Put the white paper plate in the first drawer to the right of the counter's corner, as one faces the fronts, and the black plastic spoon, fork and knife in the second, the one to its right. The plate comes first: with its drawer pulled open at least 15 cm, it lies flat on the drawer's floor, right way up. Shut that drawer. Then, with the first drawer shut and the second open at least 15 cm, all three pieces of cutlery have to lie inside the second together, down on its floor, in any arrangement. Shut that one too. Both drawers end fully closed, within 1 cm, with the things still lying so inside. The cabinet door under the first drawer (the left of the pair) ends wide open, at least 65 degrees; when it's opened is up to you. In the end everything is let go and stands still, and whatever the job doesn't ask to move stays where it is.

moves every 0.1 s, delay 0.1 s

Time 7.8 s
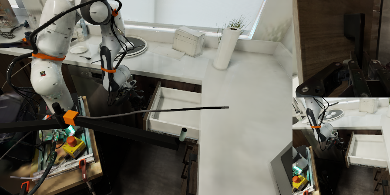C541 R499683430569563464439577518015e442529422

R490497504
R490497504
R491497504
R491497504
R491497504500501500520
R491497504500501500520
R491497504500501500520
R494496500500501500511
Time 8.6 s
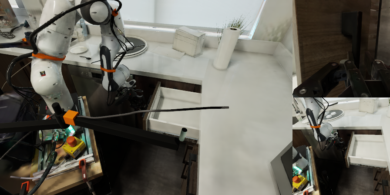C541 R497684433568564465438576519033e441528422

R500495495
R502495493
R503495494
R503496494
R503497495
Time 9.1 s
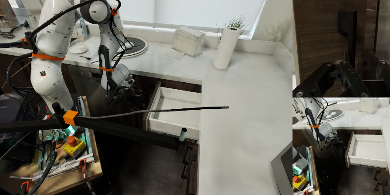C541 R496683432568564465438576519035e441528422

R503499496
R502500498
hold
R492494506
R484487512
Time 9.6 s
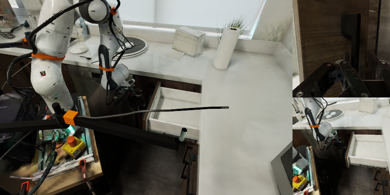C541 R496682431568564464439577520035e439526422

R469475526500500503500
R458464540500499504500
R449455555501498507500
R444451563502498508500
R443451568503498511500
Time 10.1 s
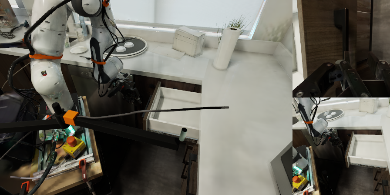C541 R482672443563567461435573522035e429520421

R444454571504498512500
R446458573504499514500
R448461575505499515500
R449464579505499516500
R450466581506499516500
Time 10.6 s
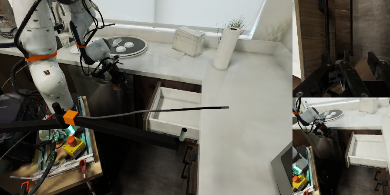C541 R460657467550578463425561527035e412512419

R450467581505499516500
R450468581505499516500
R449470582506499517500
R448471583507500518500
R447474583507500519500
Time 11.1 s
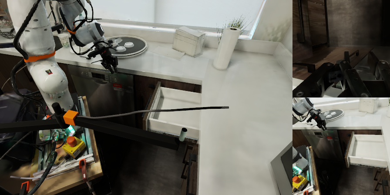C541 R440644494534589470416543533035e406511420

R445477585508500519500
R444480586509500520500
R443482587509500521500
R443483587510500522500
R443483587511500523500
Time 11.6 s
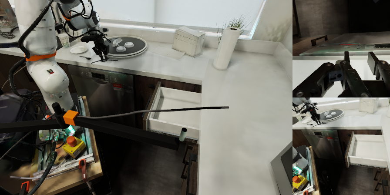C541 R419633521514597482409520538035e408514426

R443483588512500523500
R443484589513500523500
R442486591514500524500
R441489593515500524500
R441496594515501524500
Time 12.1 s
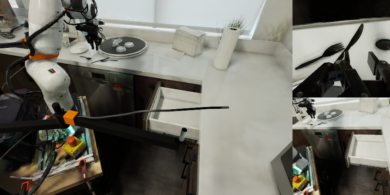C541 R397625548489599497408491539035e413521436

R441501594516501524500
R443513591515501523500
R445523587514501522500
R455537574511501519500
R464547562509501516500
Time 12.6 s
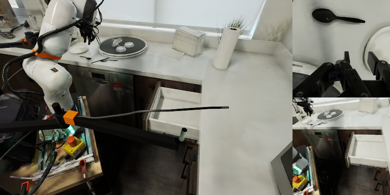C541 R375627574466593512414464536035e417534450

R477548546507501511500
R487544535505502507500
R496530525504502504500
R501517520503501502500
R504508516503501500500
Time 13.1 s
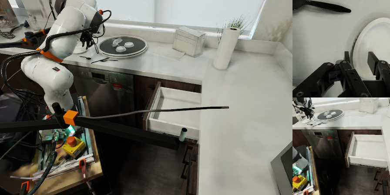C541 R368641582457589515419454536035e419546459

R505504515503501500500
R504505513
R504506511
R503507510
R502507508
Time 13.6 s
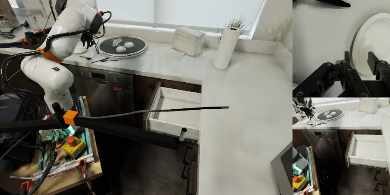C541 R369641584457589517419454535035e419548460

R501505505
R500502503
hold
R500498499
R500498498
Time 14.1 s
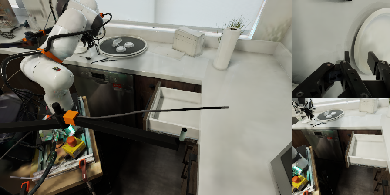C541 R369642586456588518419453535035e418549461

R500498498
R500498498
R500498498
R500498498
R500498498
R500498498
R500498498
R500499498
R500499498
R500500497
R500500497
R500500497
R500501497
R499506496499500500489
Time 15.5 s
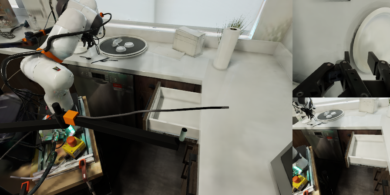C541 R369642586457588519419453535035e418549461

R498511494500500500489
R494516497500500500492
R491519502
R490518507
R489518511
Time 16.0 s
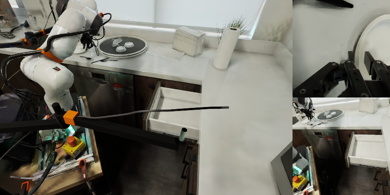C541 R366645583457589517418454535024e418549461

R491517511
R495516512
R499514512
R501513512
R502510512
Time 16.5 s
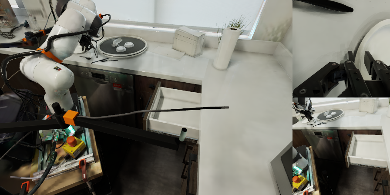C541 R364649583457589516418454534024e417551463

R501509512
R501507512
R500507512
R500507512
R500507512
R500506510
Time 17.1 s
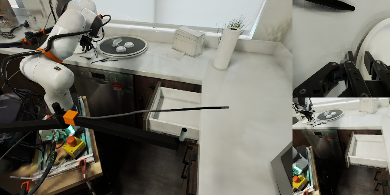C541 R364650584457588517419453535024e417552463

R500505508
R501505504
R501505501
R501505499
R501505498
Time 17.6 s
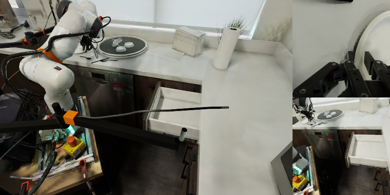C541 R364650587457588519419453535024e416553464

R501505497
R501505497
R501505497499500499476
R501506497499500499476
R500505497499499500479
R499503497499499500488
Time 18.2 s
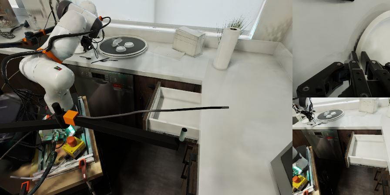C541 R364650587457588519419453535012e416554464

R499503497499499500488
R499503497499499500488
R499496497
R499489497
R499475497
R500461497
R500455495
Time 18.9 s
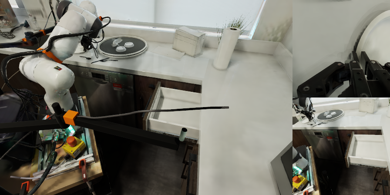C541 R364648588457588520419453535011e416553464

R500451492
R499460489
R499471488
R499480487497499501491
R498486487497499501491
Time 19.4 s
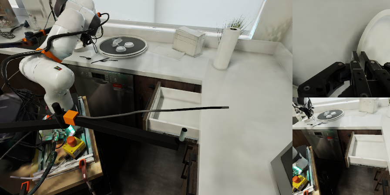C541 R364639589458588521418453534010e415550463

R498487487497499501491
R498487487497499501491
R498487488
R499489490
R500493492
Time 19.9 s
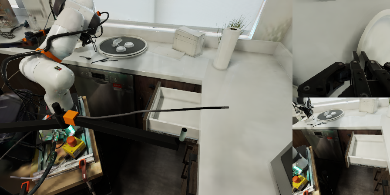C541 R364637587458589518418454535009e415548462

R501498495
R501501497
R500503500
R499502502
R499501503
